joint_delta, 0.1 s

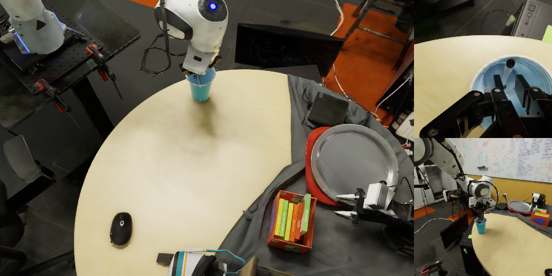R joints 8 34 15 -104 2 126 41, 547 245 110, -24 8 -97, 38 92 -2, 22. Camera 1026 -239 966, -31 34 -89, 73 68 1

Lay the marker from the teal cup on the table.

R496499504478512525498501
